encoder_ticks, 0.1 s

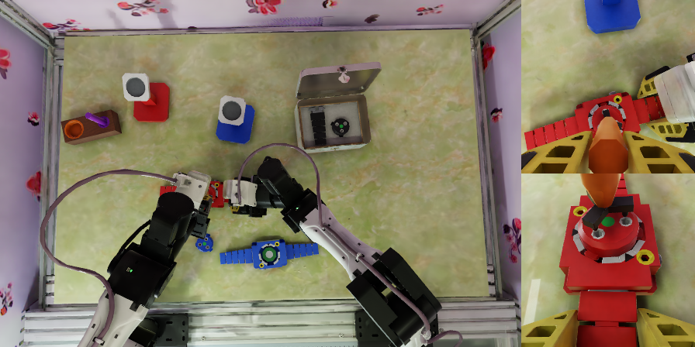R joints 39 126 71 7 -36 -31, 328 91 14, 4 80 -60, 100 -6 -3, 35. L joints -25 79 56 -32 -3 -4, 328 155 144, 53 -20 -82, -35 -94 0, 18. Camera 307 20 862, 9 0 -100, -2 -100 0
2492,3480,2852,2132,1633,1690,35,1758,2953,2688,1688,2016,1999,18

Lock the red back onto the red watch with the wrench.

2492,3480,2852,2132,1633,1690,20,1768,2953,2685,1692,2027,2016,3
